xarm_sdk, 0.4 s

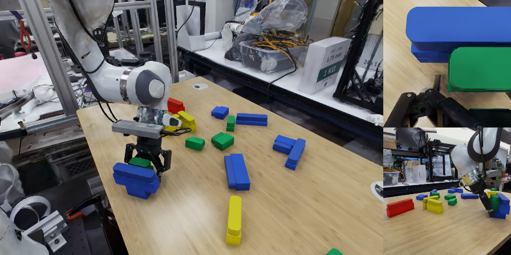R 334 75 18, -42 -33 -85, -62 79 0, 80. Camera 224 -390 507, 43 71 -56, 83 -55 -5
arm.set_servo_cartesian([333.9, 75.3, 18.4, -180.0, -31.9, -141.8])
arm.set_gripper_position(776)

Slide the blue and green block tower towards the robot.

arm.set_servo_cartesian([337.2, 77.0, 20.4, -180.0, -31.8, -141.8])
arm.set_gripper_position(775)
